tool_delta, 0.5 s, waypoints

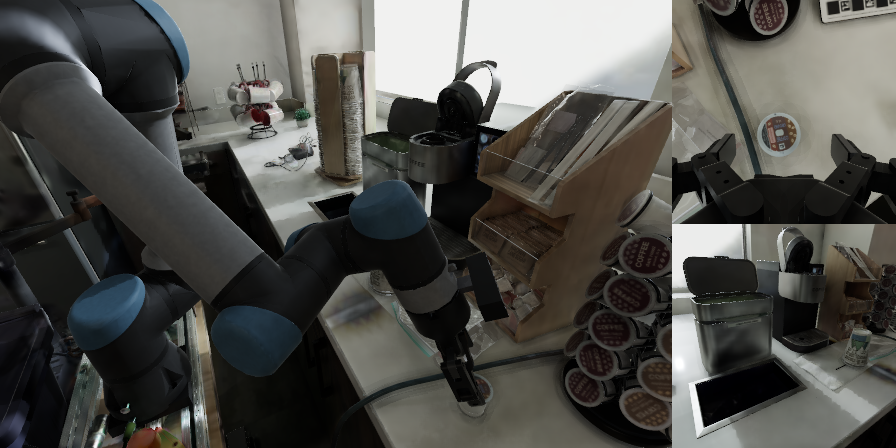R 160 427 302, 42 90 -8, -18 0 -98, 85. Camera 520, -4 50 87, 100 8 0

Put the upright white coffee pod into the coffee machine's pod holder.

R497501503500499500500
